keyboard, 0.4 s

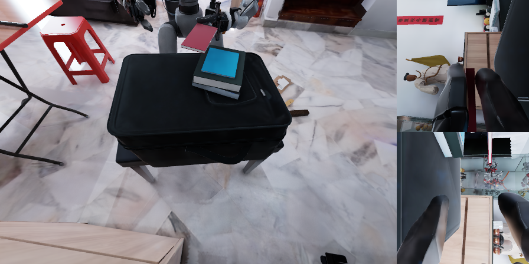R -175 276 616, 61 17 -78, 11 -99 -13, 46. L 7 266 573, -85 -9 -52, -8 100 -5, 8. Camera 1089, 1 86 51, 100 -1 0

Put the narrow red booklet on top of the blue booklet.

L> d46 r14 s7 i4 q3 j6 x8
